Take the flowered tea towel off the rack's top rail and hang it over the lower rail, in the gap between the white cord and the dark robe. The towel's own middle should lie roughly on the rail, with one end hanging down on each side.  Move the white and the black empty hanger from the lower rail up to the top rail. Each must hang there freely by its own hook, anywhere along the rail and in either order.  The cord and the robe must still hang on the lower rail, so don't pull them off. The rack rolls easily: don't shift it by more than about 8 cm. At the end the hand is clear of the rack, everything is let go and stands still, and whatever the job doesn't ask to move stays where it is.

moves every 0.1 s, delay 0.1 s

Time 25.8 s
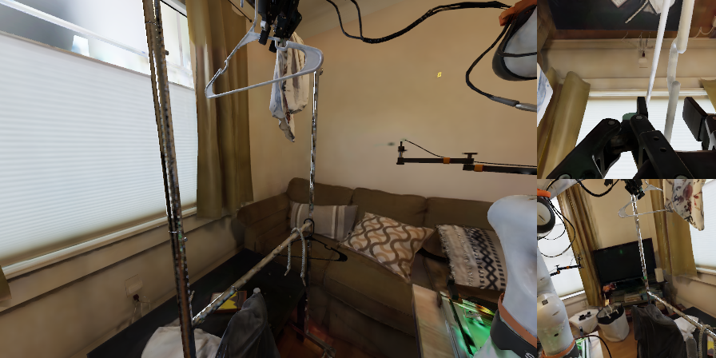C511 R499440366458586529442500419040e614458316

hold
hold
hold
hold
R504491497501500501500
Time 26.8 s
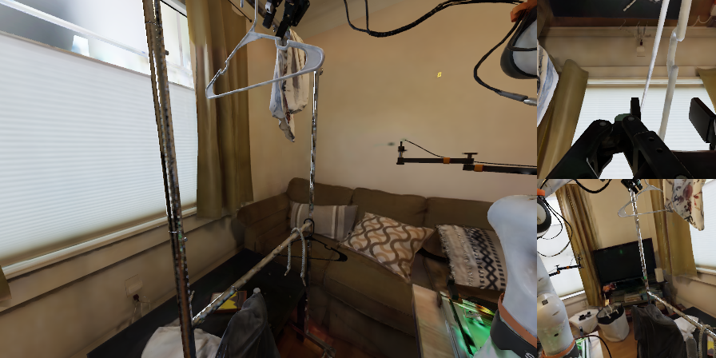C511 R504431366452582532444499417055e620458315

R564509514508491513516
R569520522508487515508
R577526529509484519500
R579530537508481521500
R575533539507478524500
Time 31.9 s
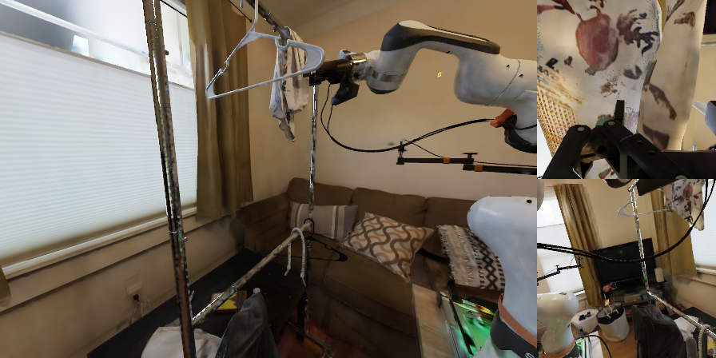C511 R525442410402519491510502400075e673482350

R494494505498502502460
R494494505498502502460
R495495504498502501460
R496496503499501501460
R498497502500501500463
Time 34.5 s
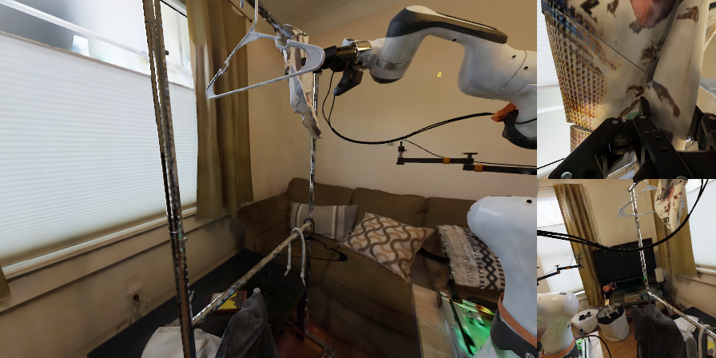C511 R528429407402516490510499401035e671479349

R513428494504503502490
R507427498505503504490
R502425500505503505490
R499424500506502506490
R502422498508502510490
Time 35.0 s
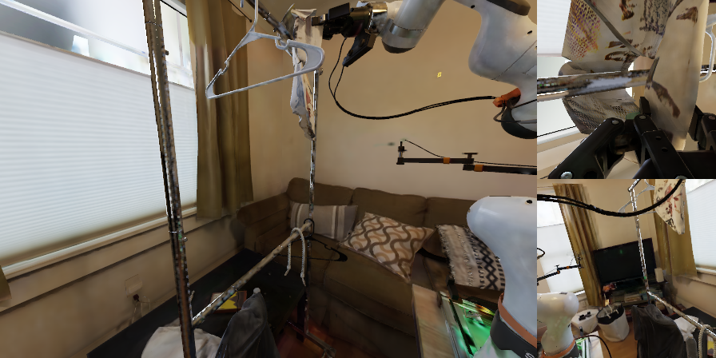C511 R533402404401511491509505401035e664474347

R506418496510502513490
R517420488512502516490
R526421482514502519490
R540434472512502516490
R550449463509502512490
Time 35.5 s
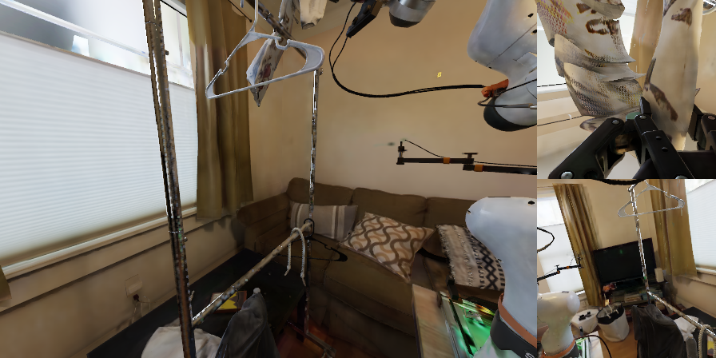C511 R537375398400496492508517402034e656470347

R557465457506502508490
R563475454504503505490
R564484450502502503490
R564491448
R562499446500501499490
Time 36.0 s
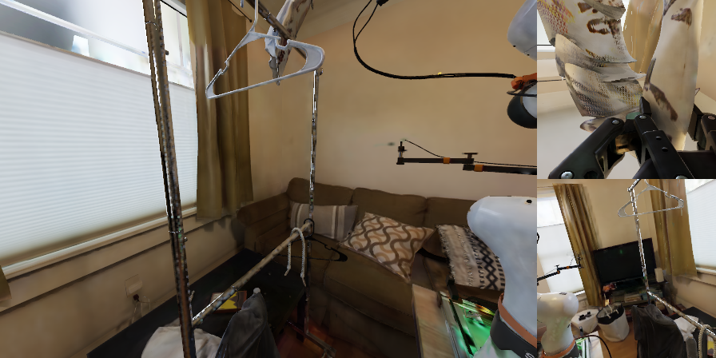C511 R558359381401487492505524403034e665470340

R561505446499501498490
R535536463496502494490
R509565479494503490490
R484589496492503487490
R470601503491502486490
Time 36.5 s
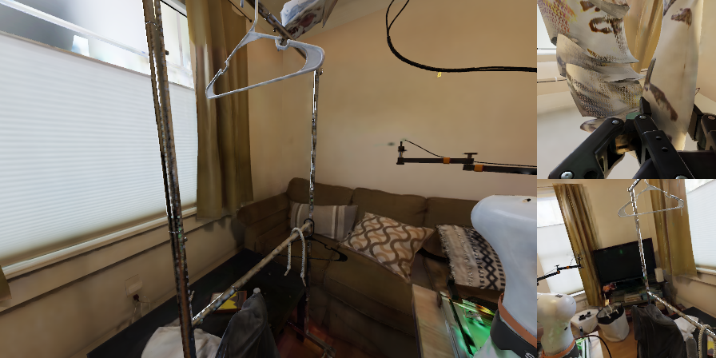C511 R573364367401492492506519402034e678476331

R466604505490502487490
R467602508490503488490
R468599509490504490490
R469597510490504491490
R468594512491504491490
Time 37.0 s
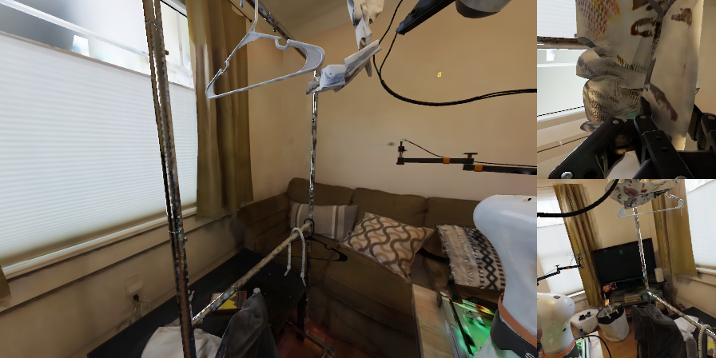C511 R559400370401511491510504401034e687483328

R466591513491504492490e514513487
R463587517491504492490e508506491
R460584520492504493490
R455580526493504494490
R451576531494504495490
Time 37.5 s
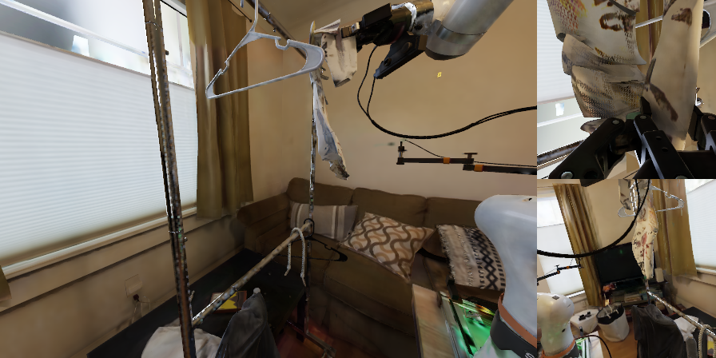C511 R544433376404525490508489401034e688485328

R446570535495503495490
R442566537495503496490
R439561540496503497490
R437558543497503497490
R438555544498502497490
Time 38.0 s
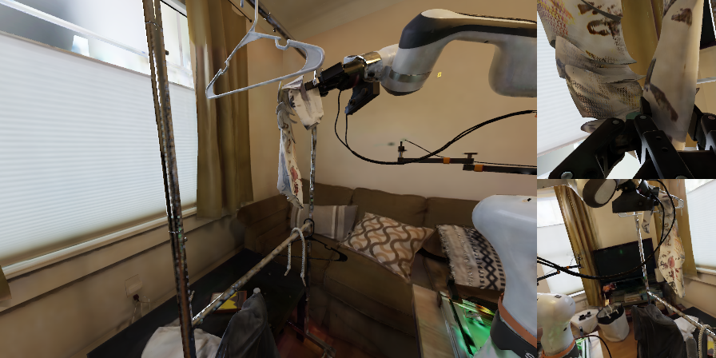C511 R524461389406533488505478403034e679479336

R439552546498502497490
R445542544499503498490
R451535541499503499490
R462523533
R472516527501502500490
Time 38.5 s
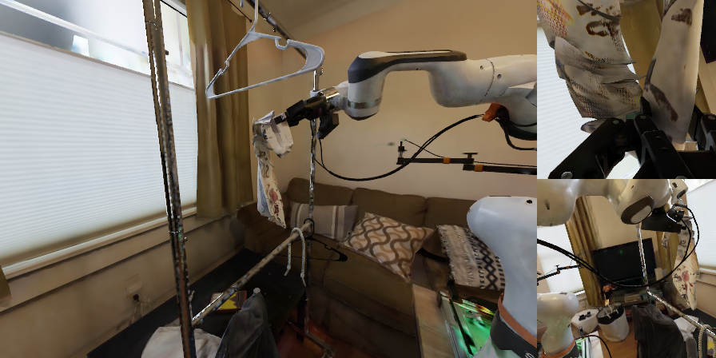C511 R504482403408538486503471404034e663474349

R484506519502502501490
R492500513502502501490
R497496509503502502490
R499496507503502502490
R500497506502502502490
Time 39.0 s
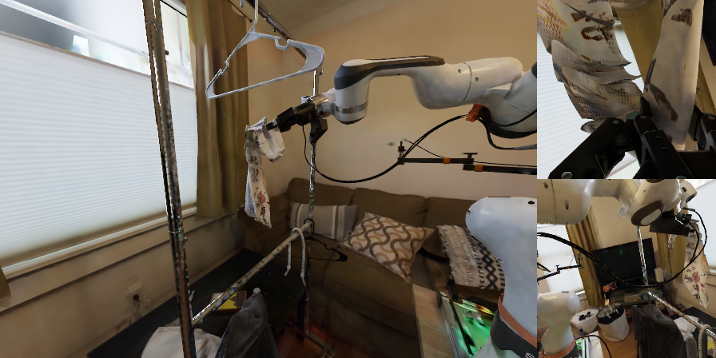C511 R498485407409539487501471404034e656473352

R500498505502501502490
R500499504
R500500503
hold
hold
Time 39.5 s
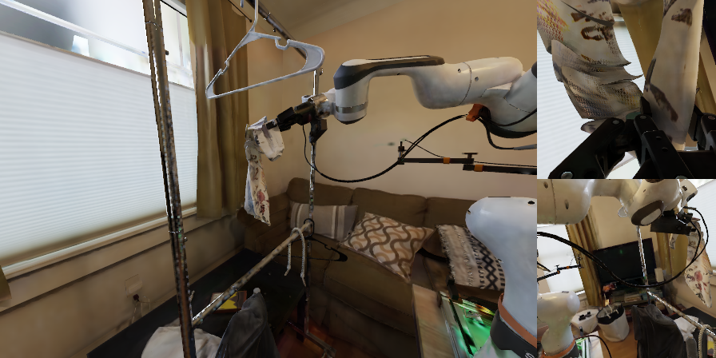C511 R498484408408538488501473404034e656473352

hold
R500501499
R500502498
R500501498
R500501499
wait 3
R501512498
R502524498499500499490
R505548495498500498490
R507566494497499497490
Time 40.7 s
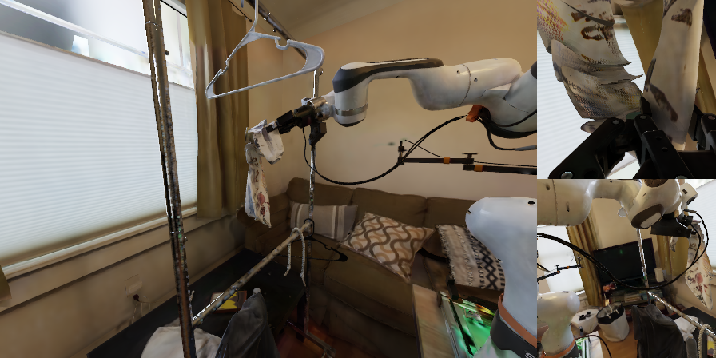C511 R498489409409539489500473404034e656473353

R512578490496499497490
R515583486495498498490
R519580482495498498490
R522575479495498499490
R525571477495498499490
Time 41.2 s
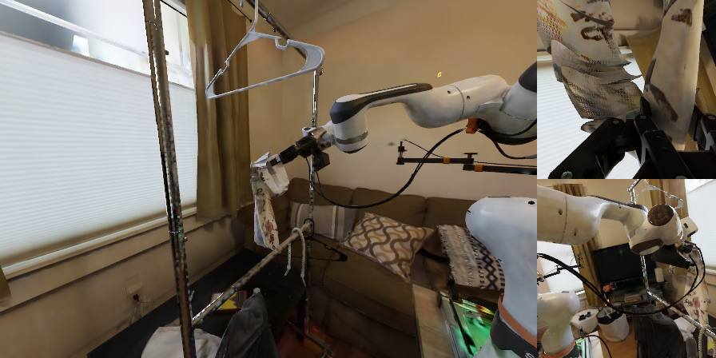C511 R502520406412546488497469405034e659477356

R527569477495498499490
R528568478494498498490
R527568480493499497490
R528567480493499496490
R528566480493499495490
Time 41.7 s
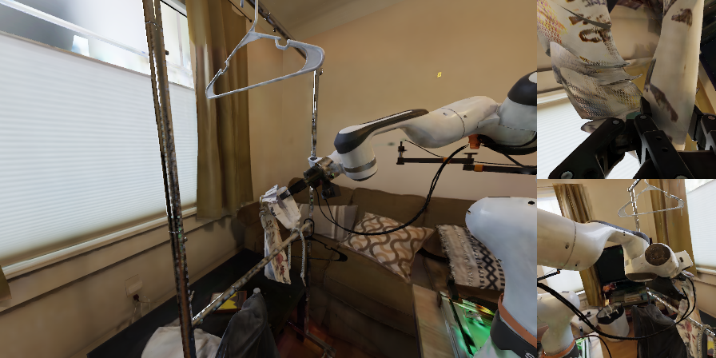C511 R512550398415551483496462407034e664482360

R530562477493499495490
R533558475493499494490
R537553472494499495490
R542550470494499495490
R542552473494500494490
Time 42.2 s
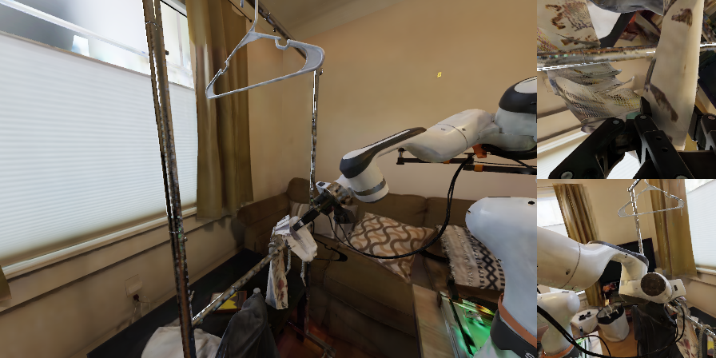C511 R523575389421557477493455411034e666485362

R541556475494500494490
R529559483495500495490
R519561490496499495490
R503561499497499496490
R490560506497499497490
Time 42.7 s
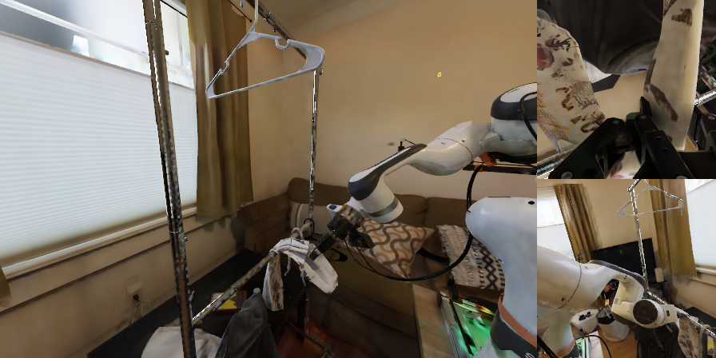C511 R536598381427562473489449415034e667489365

R480558513497499499490
R475557518497500500490
R474555522497500501490
R474554523497501501490
R478545521497501501490
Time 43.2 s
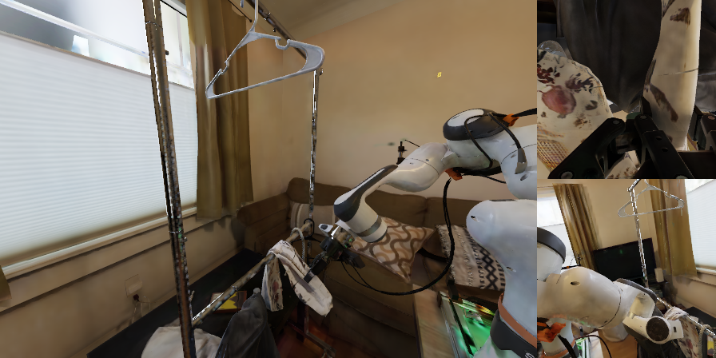C511 R532621382431566469487447416034e655500379

R481537520498501502490
R487523516
R494513514
R499507511
R502505510
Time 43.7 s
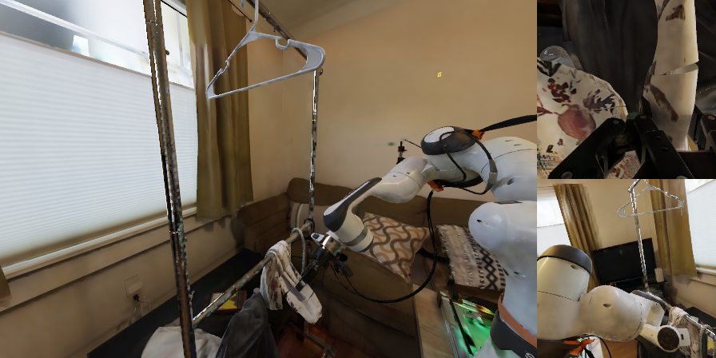C511 R526631385431565468487446417034e648510386

R502504509
R502504509
R502504508
R502503506
R502501504
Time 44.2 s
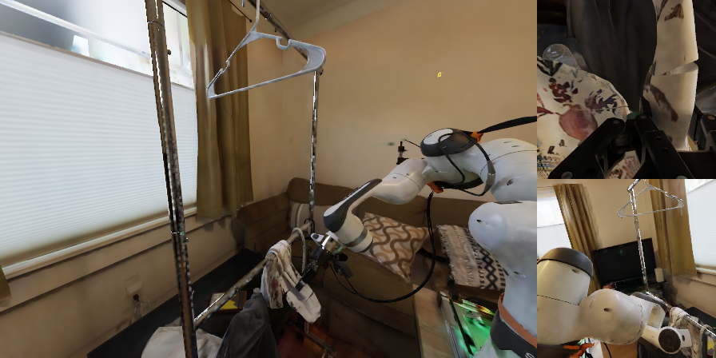C511 R526632387431565468488447416034e649511386

R501499502
R500498500
R499497498
R499497498
R499497498
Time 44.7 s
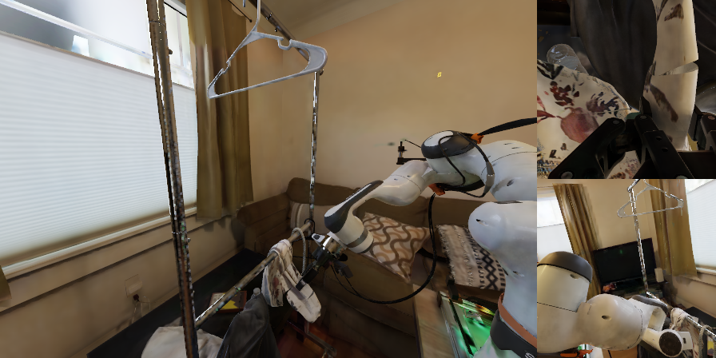C511 R527633388430564469487446417034e650513386

R499497498
R499497498
R499497498
R499497498
R499498498
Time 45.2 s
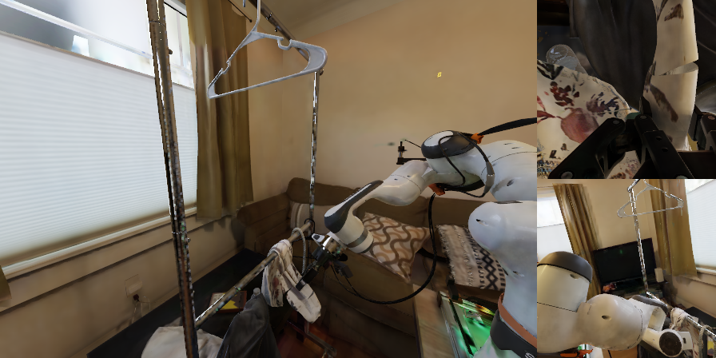C511 R527632388430564469487445417034e650513386

R499498499
hold
hold
hold
hold
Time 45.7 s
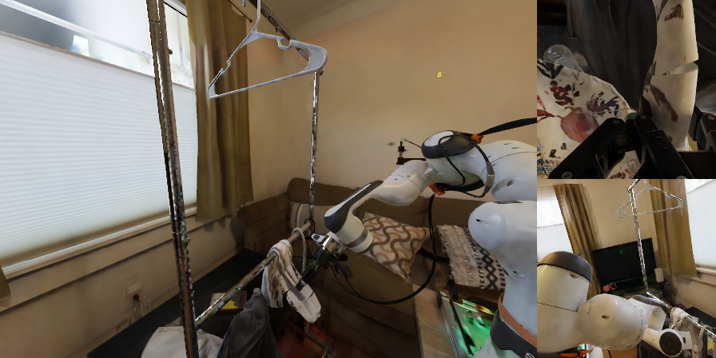C511 R526632387430564468488445417034e650513386

hold
hold
hold
hold
hold
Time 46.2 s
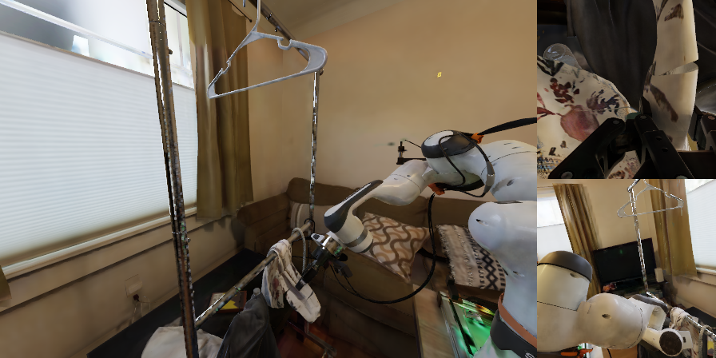C511 R526632387430564468488445417034e650513386

hold
hold
hold
hold
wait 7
R501500500500501500540
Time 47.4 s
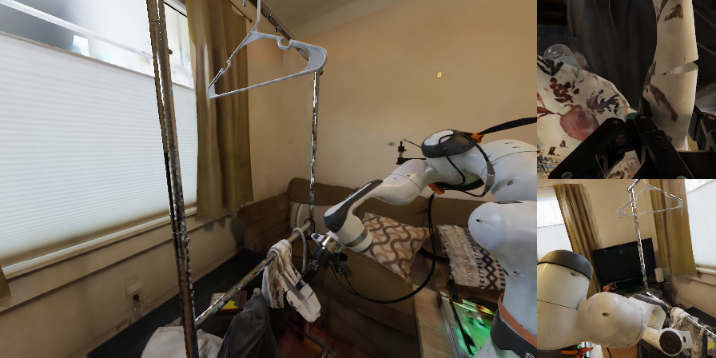C511 R526632387430564468488445417034e650512386

R501500501500501500540
R501500501500501500540
R501500501500501500534
R501500501500501500525
R501500501500501500517
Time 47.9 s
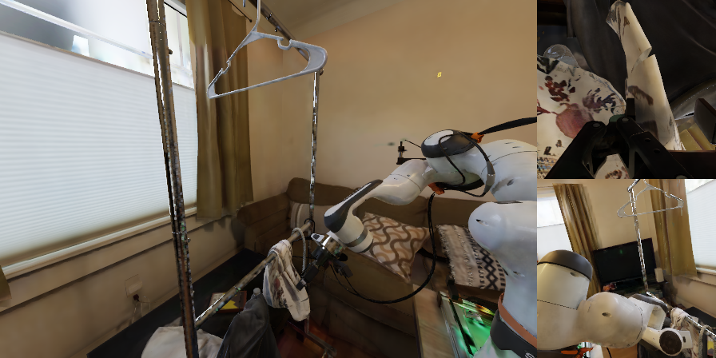C511 R526632387430564468487445417063e650512386

R501500501500501500508
hold
hold
hold
hold
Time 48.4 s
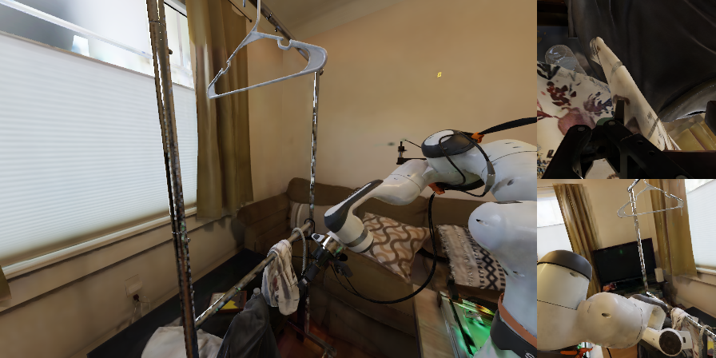C511 R527632388430564469487445418076e650511386

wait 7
R505490503502499499500
R511480506503499499500
R524461512506499497500
R536446516508499495500
R551446529511498493464
R561453539512497490464
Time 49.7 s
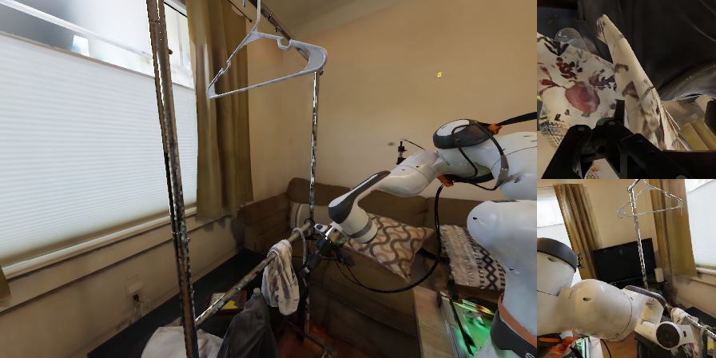C511 R530621393429566474486451414074e654503381

R566474552513497489467
R564490561513497488477
R559500566514496489486
R553504571514495491495
R551506575514494492500
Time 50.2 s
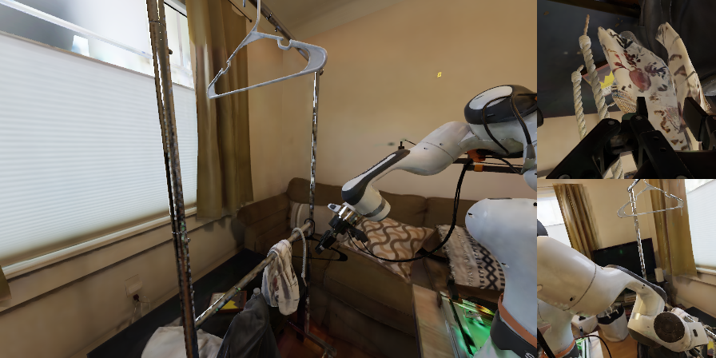C511 R553611415437577489480470407040e659486367

R551506578513494492500
R550506578513494492500
R548506578513495492500
R541506569511495493500
R534507561510494494500
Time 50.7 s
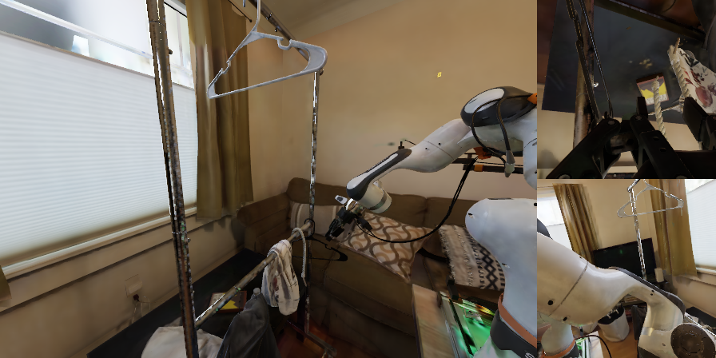C511 R573612444445583504478490403040e659486367

R524507548507494496500
R517508538505495497500
R508509525502495498500
R502509515501496499500
R498509510500496499500
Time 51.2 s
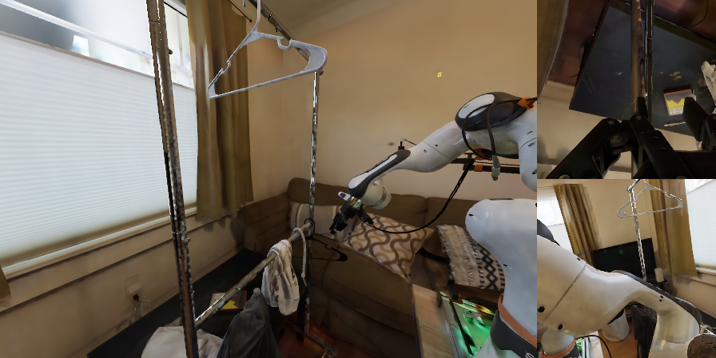C511 R583612458449585511479500402040e659488368

R498508507499496500500
R498507508499496499500e503512508
R499507508499496500500
R499506507
R499505505
